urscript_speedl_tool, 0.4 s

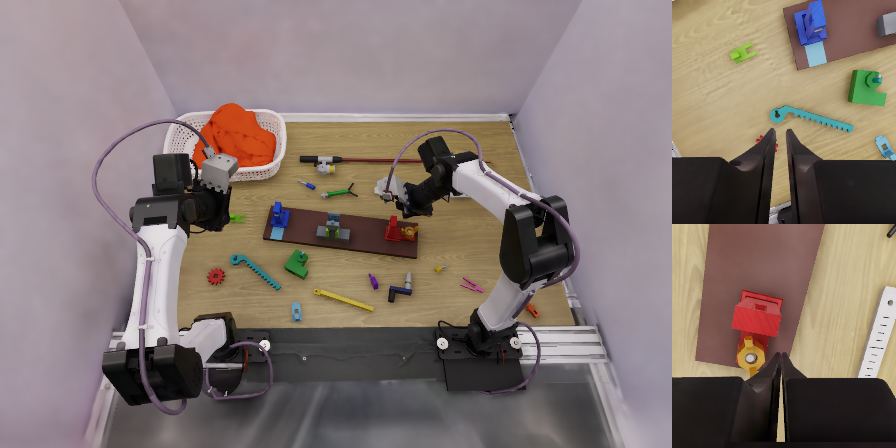R 189 852 509, -54 84 3, -11 -10 99, 0. L -250 727 429, 25 77 59, 92 0 -38, 10. Camera 938, 0 87 49, 100 -1 0

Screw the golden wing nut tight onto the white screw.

speedl(in_tool([-0.007, -0.011, 0.003, 0.05, -0.01, 0.02]), a=5) # right
rq_move(255) # right
speedl(in_tool([0.000, 0.000, 0.000, 0.00, 0.00, 0.00]), a=5) # left
rq_move(224) # left
